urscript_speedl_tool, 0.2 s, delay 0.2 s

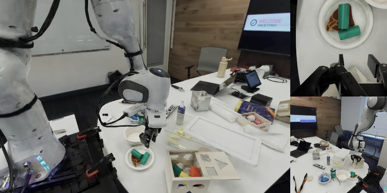R 23 482 475, -8 99 7, 66 0 76, 45. Camera 636, 0 46 89, 100 0 0

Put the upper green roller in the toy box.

speedl(in_tool([0.063, -0.011, 0.049, 0.01, -0.11, 0.00]), a=5)
rq_move(125)
